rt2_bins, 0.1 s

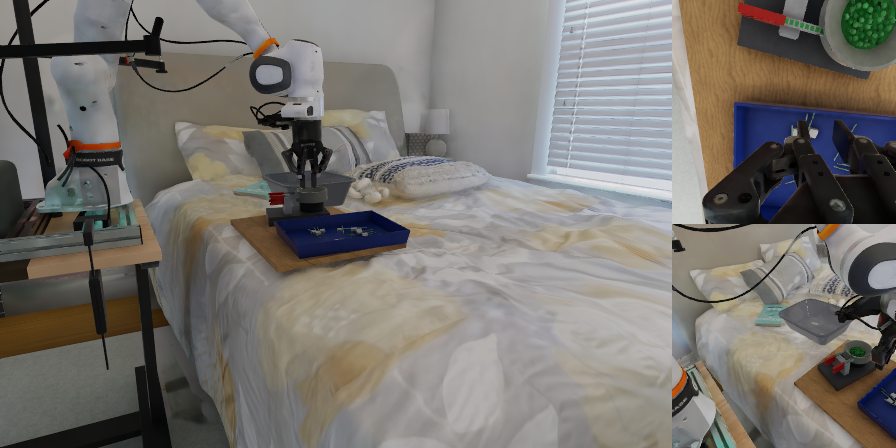R 508 -219 155, 2 3 -100, 100 9 2, 29. Camera 164 -1309 344, 35 90 -25, 93 -36 0

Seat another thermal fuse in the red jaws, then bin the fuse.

0 125 119 122 128 128 128 174
